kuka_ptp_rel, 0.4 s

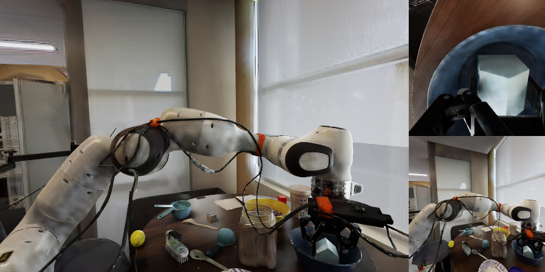R joints -4 37 -22 -70 13 104 -65, 685 -239 45, -1 1 -100, -65 76 2, 58. Camera 163 -554 410, 45 89 -7, 89 -45 -2

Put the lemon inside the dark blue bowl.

PTP_REL {A1 -0.07, A2 0.09, A3 0.12, A4 0.40, A5 -0.02, A6 -0.46, A7 0.04}
GRIP(69.7)
